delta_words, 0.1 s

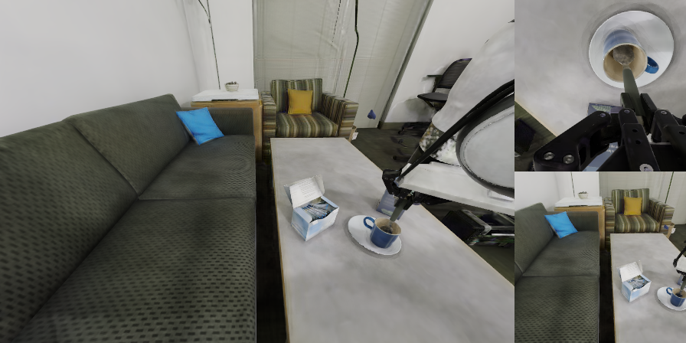R 357 290 294, 15 97 21, -83 0 56, 15. Camera 454, -1 55 84, 100 2 0

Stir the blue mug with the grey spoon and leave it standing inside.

R right 4 up 5 away 3 tipaway 1 cw 1 close 15
